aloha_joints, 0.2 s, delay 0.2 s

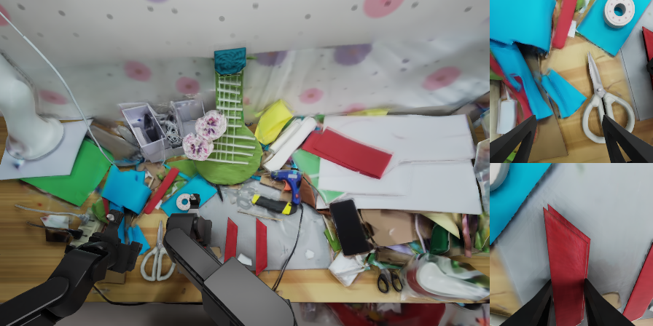R joints -63 -11 89 -36 -83 -49 68, 530 41 14, 0 -7 -100, -1 -100 7, 32. L joints 66 -44 -90 97 83 40 -46, 498 218 100, 40 -9 -91, -24 -97 0, 69. Camera 384 -88 836, 43 -1 -90, 0 -100 1
[1.144, -0.776, -1.576, 1.698, 1.442, 0.703, -0.812, 0.69, -1.095, -0.187, 1.554, -0.625, -1.446, -0.850, 1.184, 0.32]

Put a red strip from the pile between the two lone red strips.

[1.144, -0.776, -1.576, 1.698, 1.442, 0.703, -0.812, 0.70, -1.104, -0.178, 1.550, -0.657, -1.449, -0.870, 1.189, 0.26]
